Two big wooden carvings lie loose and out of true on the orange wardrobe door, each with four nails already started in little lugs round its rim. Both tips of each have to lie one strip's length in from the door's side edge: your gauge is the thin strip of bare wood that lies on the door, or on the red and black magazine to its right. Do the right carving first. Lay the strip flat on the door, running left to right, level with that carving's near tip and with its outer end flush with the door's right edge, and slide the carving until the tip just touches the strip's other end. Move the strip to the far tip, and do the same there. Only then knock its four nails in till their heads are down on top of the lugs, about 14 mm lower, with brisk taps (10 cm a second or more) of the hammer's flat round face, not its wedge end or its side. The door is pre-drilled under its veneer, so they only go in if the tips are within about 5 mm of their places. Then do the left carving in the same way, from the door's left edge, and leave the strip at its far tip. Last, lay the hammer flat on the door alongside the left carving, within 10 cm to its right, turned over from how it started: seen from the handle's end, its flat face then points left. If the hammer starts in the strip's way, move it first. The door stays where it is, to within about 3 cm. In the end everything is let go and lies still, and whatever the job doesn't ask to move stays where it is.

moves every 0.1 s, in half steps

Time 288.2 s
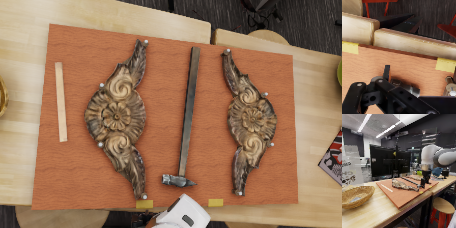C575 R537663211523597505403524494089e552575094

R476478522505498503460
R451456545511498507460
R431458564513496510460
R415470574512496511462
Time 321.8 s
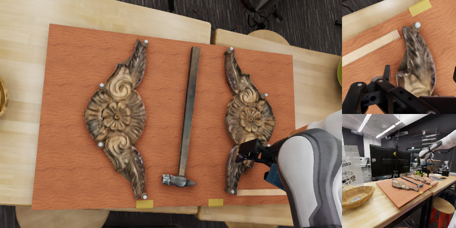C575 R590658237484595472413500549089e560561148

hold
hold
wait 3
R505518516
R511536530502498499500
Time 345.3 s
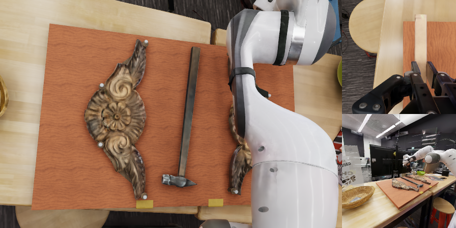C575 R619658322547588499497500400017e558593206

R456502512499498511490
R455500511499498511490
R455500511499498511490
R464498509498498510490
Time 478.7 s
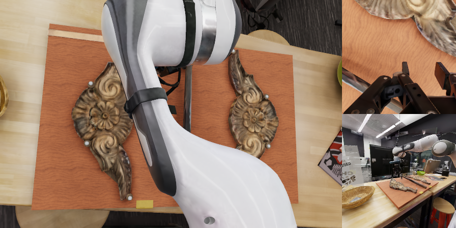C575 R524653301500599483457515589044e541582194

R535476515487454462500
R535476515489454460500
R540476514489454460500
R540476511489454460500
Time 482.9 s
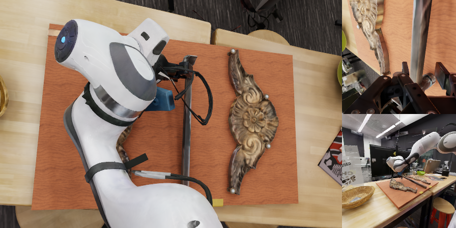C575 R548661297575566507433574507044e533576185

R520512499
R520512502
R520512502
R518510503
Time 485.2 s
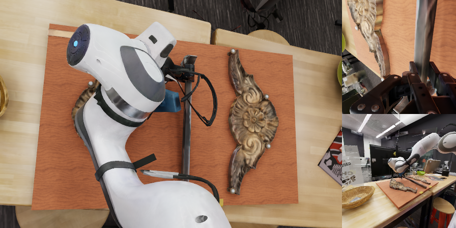C575 R552663297574566508433574509022e534576185

R500502500500500500478
R500500500500500500478
R500500500500500500478
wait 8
R500482500
R500464500
R481430508500496500490
R461396516500492500490
R438388525499490498490
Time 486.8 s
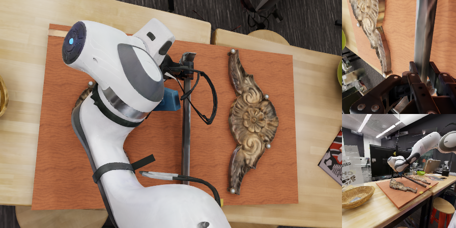C575 R549658299574567510432573508022e534575184

R424394530499488498490
R420414531497490497490
R420430534497492497490
R418440538497492497490
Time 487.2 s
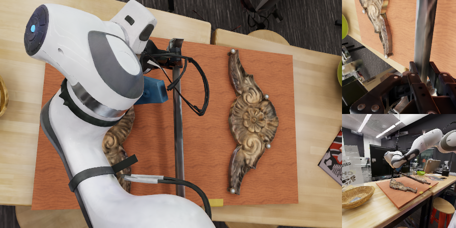C575 R537647302573567515432573504022e532576183

R422448543496494498490
R439460536496496498490
R447464533496496498490
R453466528
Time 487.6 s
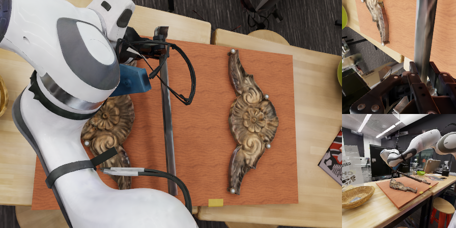C575 R529644306573566518432574502022e529579186

R456466525
R458466521496498498490
R463470517
R467472514
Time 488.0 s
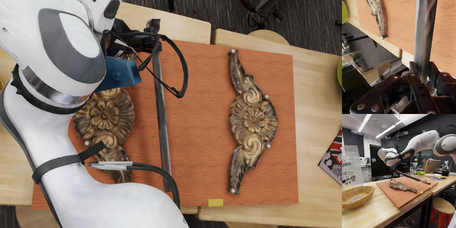C575 R524642308573566520433574501022e526581188

R472472513
R472474513
R472474513496500501490
R473476511
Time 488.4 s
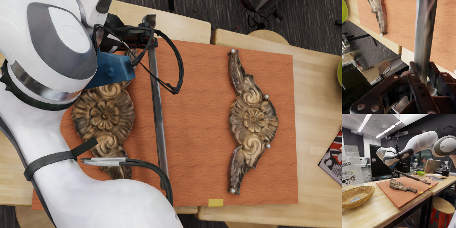C575 R522640310573566520433574501022e525583189

R478478508
R484480505
R487482503
R488484502
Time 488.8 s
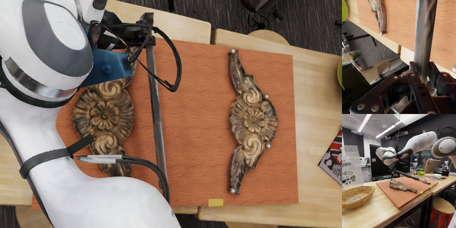C575 R520640310573566519433574499022e524584190

R490484503
R491482505
R495484507
R498490504
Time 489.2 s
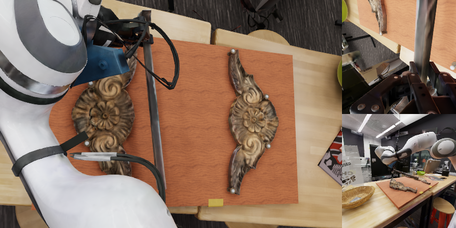C575 R519638310572567518432574499022e523586191

R503496503
hold
hold
hold
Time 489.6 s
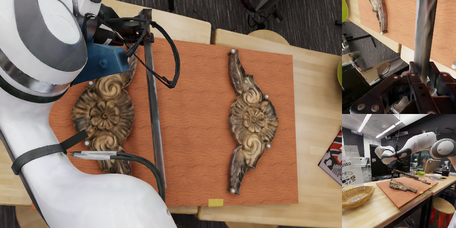C575 R519638311573566518433574499022e523586192

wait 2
R497516490493498501490
R495532481485498504490
R495558484482498499490
R495580491482498497490
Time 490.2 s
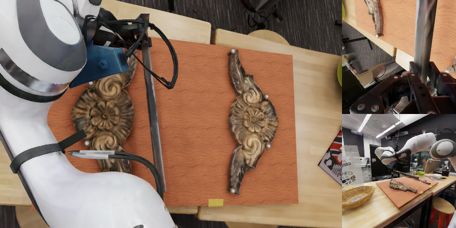C575 R518642309572568515432573494022e522587193

R499596498484500493490
R497602503482500491490
R498552501492500496490
R500496500503500503490
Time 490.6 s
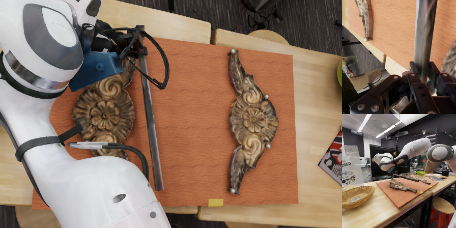C575 R518654309574566511435575489022e520592196

R502442496509500508490
R502412493513500510490
R502454493508500507490
R503510495498500501490
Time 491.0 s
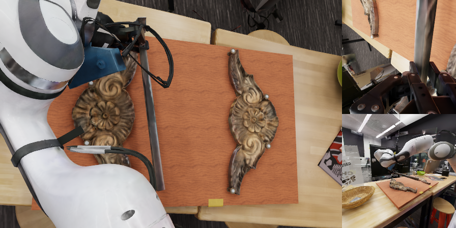C575 R518646310572568514433574492022e521590194

R502566496491500495490
R500600497485500491490
R503540500496500495490
R507468505510500500490
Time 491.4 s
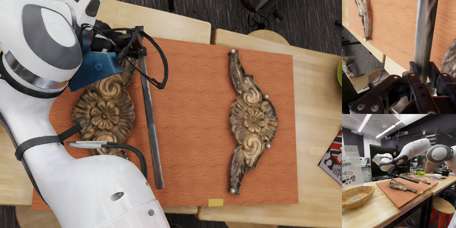C575 R518655309575566511435575489022e520592196

R506400508522500505490
R510364510529500507490
R512388506524500504490
R511428501517500502490
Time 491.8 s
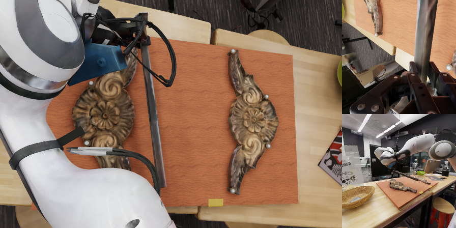C575 R518640311572568516432573496022e522588193

R510470500510500497490
R510494500506500495490
R510500500506500495490
R508498501506500495490
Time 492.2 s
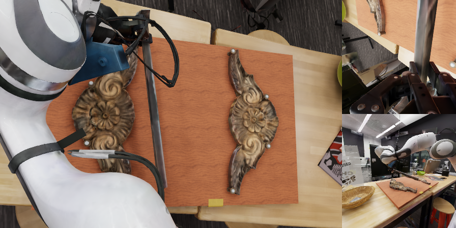C575 R518638310572568517432573498022e523587192

R507498502506498495490
R503496500
hold
R500496497
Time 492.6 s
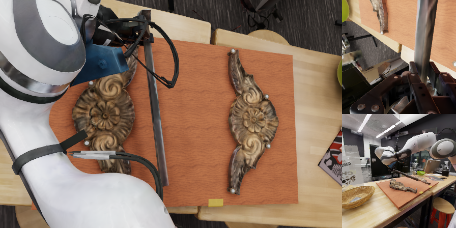C575 R519638311573566519433575499022e523586192

R500494497
hold
hold
hold
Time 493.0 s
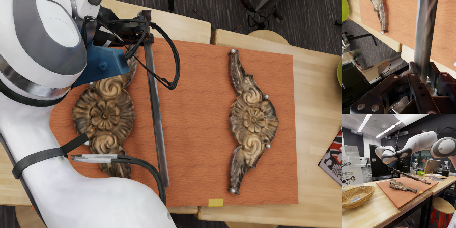C575 R519637310573566519433574499022e523585191

R500504503
R500504503
hold
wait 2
R479500481498504501490
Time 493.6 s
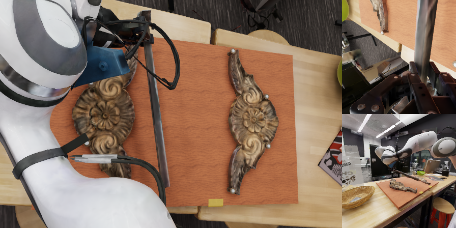C575 R519638310573566519433574499022e523585190

R459500459500506500490
R444500440500508500490
R434496422497510500490
R432494413497512500490
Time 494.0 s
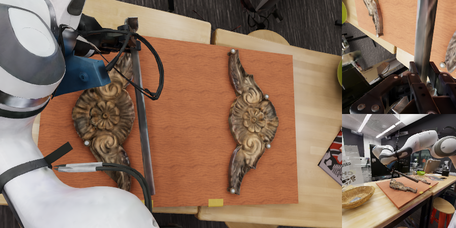C575 R511638305573566519433574501022e521585189

R435492411497512500490
R439494408496514501490
R441498408496514501490
R444500412494514502490
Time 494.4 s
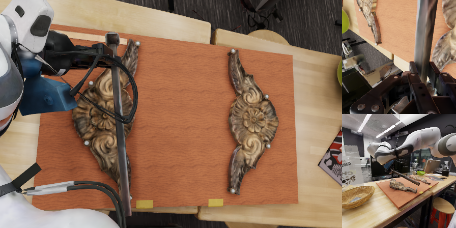C575 R501637294574565517434575504022e518584186

R459500430494512502490
R466500435494512502490
R472500443494510502490
R472500446493510503490
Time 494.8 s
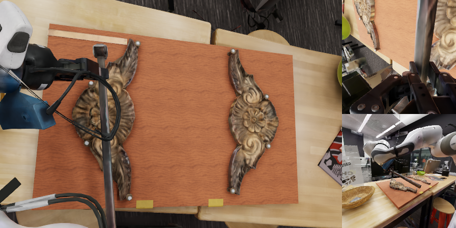C575 R495637288575564515434575506022e516584184

R473500447493510503490
R475498450493510503490
R478498456494510505490
R480498460494508505490
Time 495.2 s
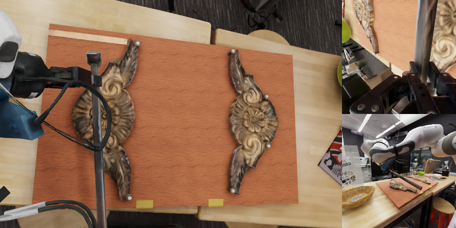C575 R492637284575565514434575507022e515584183

R481496461494508505490
R483496463493508503490
R483496463494508502490
R486498467494508502490
